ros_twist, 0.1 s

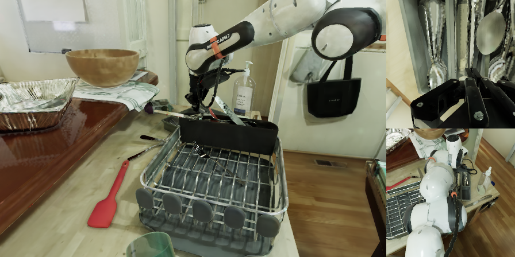R 767 -273 74, 9 -15 -98, 30 95 -12, 3. Camera 384 611 454, 37 -82 -45, -91 -42 3

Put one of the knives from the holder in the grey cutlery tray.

twist: {linear: {x: 0.006, y: 0.002, z: -0.019}, angular: {x: -0.02, y: 0.01, z: -0.01}}
gripper: {position: 0.000}
